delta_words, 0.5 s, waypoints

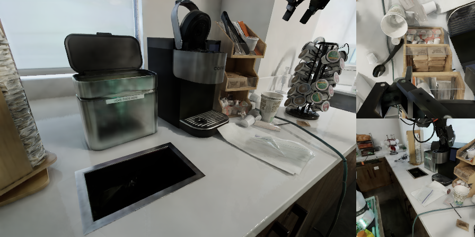R 357 -64 612, -17 91 37, -94 -3 -35, 74. Camera 329, 2 42 91, 100 -4 0

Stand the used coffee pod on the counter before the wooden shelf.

R left 49 away 124 tipaway 7 cw 1 tipleft 1 close 7
